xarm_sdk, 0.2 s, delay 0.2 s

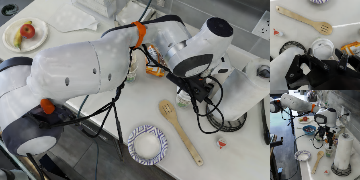R 696 -303 126, 0 0 -100, 6 100 0, 88. Camera 269 -390 862, 35 30 -89, 64 -77 0
arm.set_servo_cartesian([696.3, -303.2, 125.7, 179.9, 0.2, 176.8])
arm.set_gripper_position(850)

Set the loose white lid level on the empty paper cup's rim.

arm.set_servo_cartesian([694.4, -302.0, 147.2, 179.9, 0.0, 176.8])
